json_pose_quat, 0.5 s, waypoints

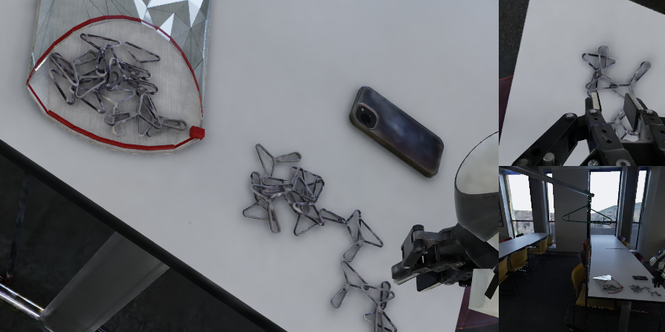R 466 -399 76, 0 0 -100, 33 94 0, 31. Camera 302 210 696, 38 -52 -76, -22 -85 47
{"arm": {"position": [0.466, -0.399, 0.076], "rotation": [0.002, -0.169, -0.986, 0.001], "gripper": 0.031}}

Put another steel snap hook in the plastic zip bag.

{"arm": {"position": [0.466, -0.400, 0.073], "rotation": [0.001, -0.162, -0.987, -0.003]}}
